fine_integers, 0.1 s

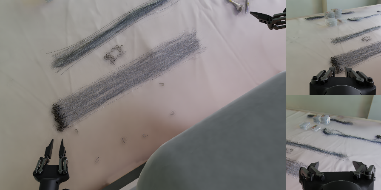R 299 -454 226, 76 29 -58, 37 -93 1, 89. L 278 202 72, 74 -45 -51, -52 -85 0, 27. Camera 116 17 1091, 15 -9 -98, -52 -85 0
29896,-45426,22606,-26109,-5040,-13487,8940,27829,20168,7247,24236,-6817,13854,2714

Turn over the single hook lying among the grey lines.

29896,-45427,22606,-26109,-5040,-13487,8940,27616,19004,5544,23887,-7154,13833,2553
